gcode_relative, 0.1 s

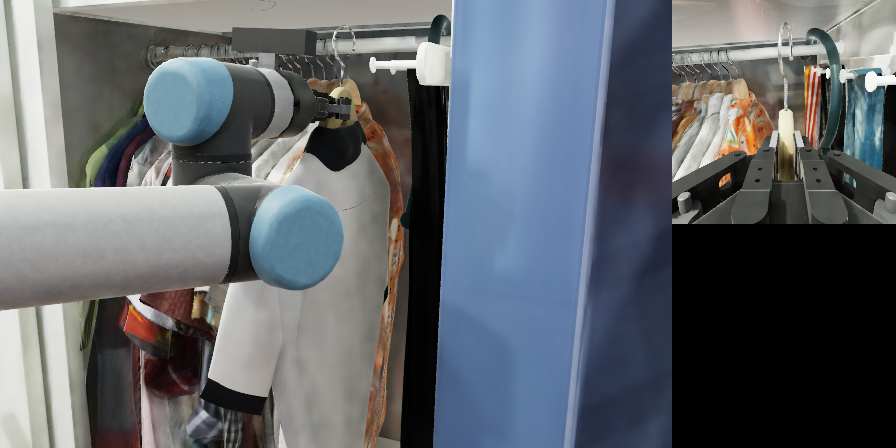R 606 -78 823, 100 -3 -4, -3 -100 -7, 12. Camera -130 -414 838, 89 40 -21, 40 -91 0

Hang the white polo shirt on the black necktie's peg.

G91 G1 X-2.5 Y-1.8 Z-0.2 A0.1 B0.0 C0.3 S0.1
